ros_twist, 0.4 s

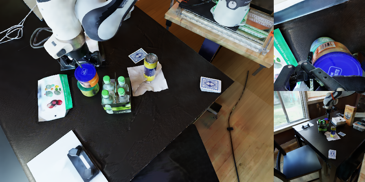R 676 -344 119, -3 1 -100, -58 82 2, 80. Camera 892 80 731, -37 -28 -89, -60 80 0

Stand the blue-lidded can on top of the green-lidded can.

twist: {linear: {x: 0.000, y: 0.000, z: 0.001}, angular: {x: 0.00, y: 0.00, z: 0.01}}
gripper: {position: 0.040}
